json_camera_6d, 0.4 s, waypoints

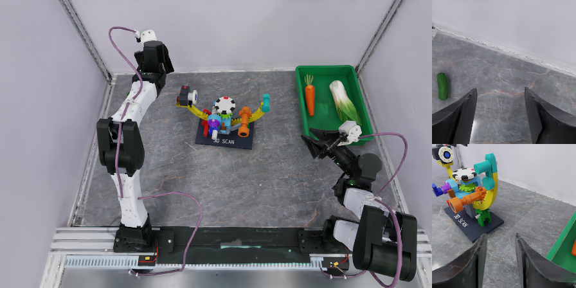R 293 -34 856, -64 -72 26, 77 -58 28, 33. L -223 -297 1023, -24 -58 78, 94 -33 5, 57. Camera 948, -4 -48 -88
{"right": {"position": [0.293, -0.034, 0.856], "rotation": [0.054, -0.378, -0.924, 0.767, -0.576, 0.281], "gripper": 0.033}, "left": {"position": [-0.223, -0.297, 1.023], "rotation": [-0.228, -0.746, -0.625, 0.943, -0.330, 0.050], "gripper": 0.057}}

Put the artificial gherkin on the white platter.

{"right": {"position": [0.293, -0.034, 0.856], "rotation": [0.054, -0.377, -0.924, 0.767, -0.577, 0.281], "gripper": 0.033}, "left": {"position": [-0.263, -0.266, 1.064], "rotation": [-0.264, -0.761, -0.593, 0.901, -0.415, 0.131], "gripper": 0.058}}
